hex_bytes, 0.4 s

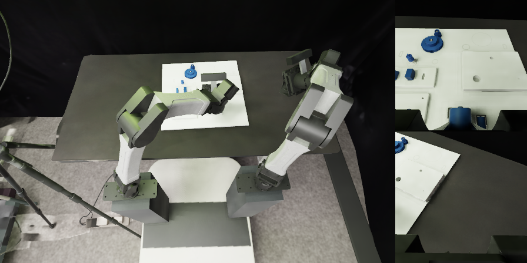R 355 717 560, -35 71 61, 87 1 49, 28. L 54 769 539, -4 61 79, 100 -1 6, 29. Camera 830, -1 89 46, 100 1 0

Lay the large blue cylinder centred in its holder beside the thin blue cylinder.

7F88038018008008009F38118057F87F3808801C37
